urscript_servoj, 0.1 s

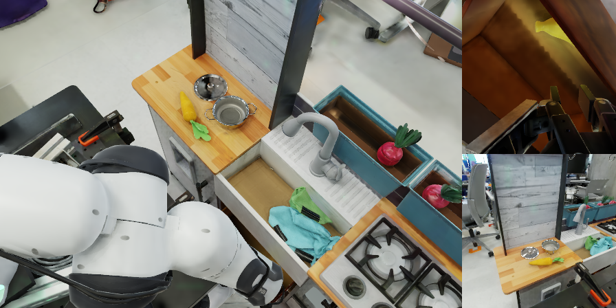R joints -41 100 9 -71 123 156 139, 449 -229 -238, 57 10 -82, -69 59 -41, 28. Camera 248 -392 881, 30 37 -88, 78 -63 0
servoj([-0.7106, 1.7517, 0.1510, -1.2311, 2.1493, 2.7278, 2.4290])
rq_move(175)

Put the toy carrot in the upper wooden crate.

servoj([-0.7290, 1.7363, 0.1415, -1.2534, 2.1126, 2.6900, 2.4177])
